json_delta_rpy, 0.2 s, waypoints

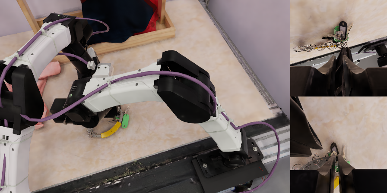R 266 -9 75, 67 -42 -62, -39 -90 19, 6. L 308 19 92, -31 -32 -90, 8 -95 31, 15. Camera -118 3 724, 50 -15 -85, -30 -95 -1

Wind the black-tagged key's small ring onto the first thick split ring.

{"right": {"position": {"x": 1.7, "y": 0.8, "z": 2.2}, "rotation": {"roll": -0.5, "pitch": -0.7, "yaw": 0.4}, "grip": 0.00}, "left": {"position": {"x": -0.2, "y": -0.2, "z": 0.0}, "grip": 0.18}}
